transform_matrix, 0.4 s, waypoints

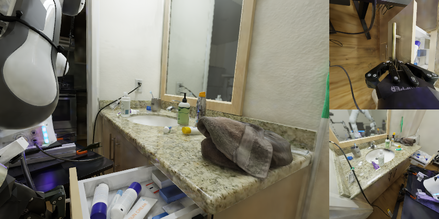R -108 -490 -88, 58 6 -81, 78 -31 54, 13. Camera -221 -821 208, 80 58 -14, 59 -80 6
matrix: 0.222 0.783 0.581 -0.108 0.947 -0.315 0.062 -0.490 0.232 0.537 -0.811 -0.088; gripper: 0.013

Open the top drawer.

matrix: 0.244 0.814 0.527 -0.144 0.938 -0.335 0.084 -0.474 0.245 0.474 -0.846 -0.089; gripper: 0.000
